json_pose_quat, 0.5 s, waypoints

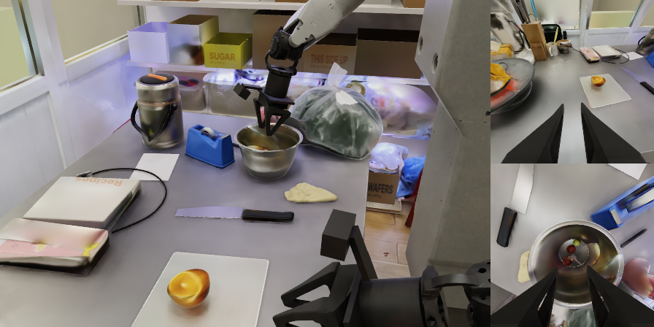R 436 -238 134, 21 11 -97, 47 -88 1, 46. L 336 432 217, 89 -22 -41, -25 -97 0, 27. Camera 329 766 580, 14 -87 -48, -99 -16 -1
{"right": {"position": [0.436, -0.238, 0.134], "rotation": [0.026, -0.963, -0.241, -0.117], "gripper": 0.046}, "left": {"position": [0.336, 0.432, 0.217], "rotation": [0.066, 0.832, -0.106, 0.540], "gripper": 0.027}}

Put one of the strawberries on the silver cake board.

{"right": {"position": [0.438, -0.239, 0.069], "rotation": [0.032, -0.971, -0.204, -0.121], "gripper": 0.045}, "left": {"position": [0.337, 0.433, 0.217], "gripper": 0.028}}
